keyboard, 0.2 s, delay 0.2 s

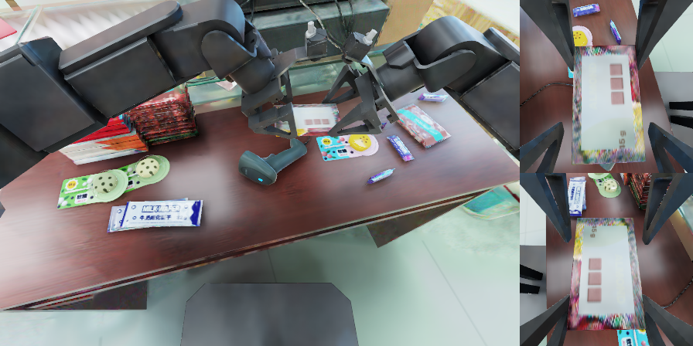R 126 305 296, -71 71 -3, -3 0 100, 67. L 49 297 294, 58 82 -1, 1 -2 -100, 84. Base. Camera 483, 0 86 51, 100 0 0

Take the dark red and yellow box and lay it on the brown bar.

R> d44 f9 w13 e7 x8 L> a39 r5 s8 i2
